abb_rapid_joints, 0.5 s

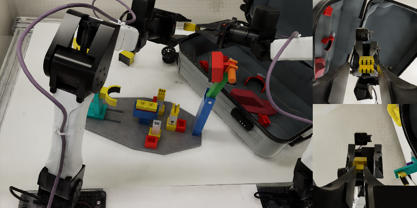R joints 10 112 71 26 -44 100, 476 -71 213, 56 81 -19, -38 5 -92, 12. L joints -24 114 78 16 25 -99, 472 -19 212, 61 -74 -29, 41 -2 91, 44. Camera -252 190 710, 63 -15 -76, -8 -99 13
T_ROB_R: MoveAbsJ [10.2,112.2,70.9,26.2,-43.8,99.5], vmax, fine, tool0;
T_ROB_R: g_MoveTo 11.7;
T_ROB_L: MoveAbsJ [-24.2,113.7,78.4,16.0,24.9,-99.2], vmax, fine, tool0;
T_ROB_L: g_MoveTo 43.6;

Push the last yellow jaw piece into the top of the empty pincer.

T_ROB_R: g_MoveTo 0.0;
T_ROB_L: MoveAbsJ [-24.5,114.1,79.4,16.6,24.3,-99.2], vmax, fine, tool0;
T_ROB_L: g_MoveTo 39.4;
